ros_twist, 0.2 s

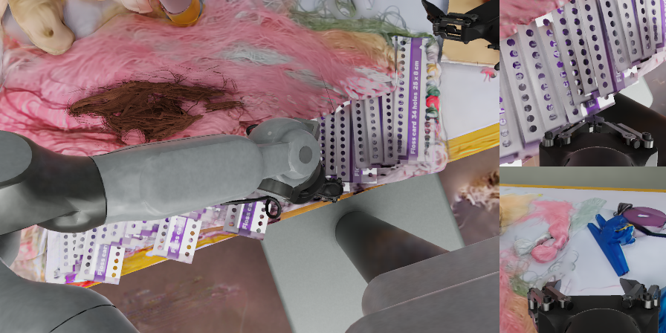R 416 -218 169, 81 10 -58, 13 -99 2, 89. L 153 74 54, -29 -21 -93, -49 -80 34, 0. Camera 211 134 872, 6 8 -100, -33 -94 -9

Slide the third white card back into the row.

right_twist: {linear: {x: 0.000, y: 0.000, z: 0.000}, angular: {x: 0.00, y: 0.00, z: 0.00}}
right_gripper: {position: 0.089}
left_twist: {linear: {x: 0.016, y: 0.001, z: 0.003}, angular: {x: 0.00, y: 0.00, z: 0.00}}
left_gripper: {position: 0.000}
